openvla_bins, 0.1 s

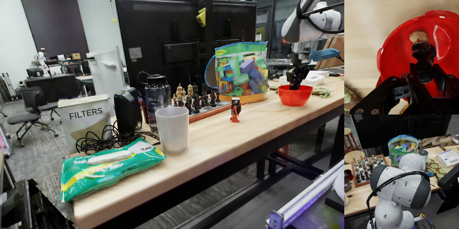R 584 -131 853, 9 88 47, -90 28 -34, 29. Camera 277, -9 -95 -31

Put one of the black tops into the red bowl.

128 129 129 128 128 128 0
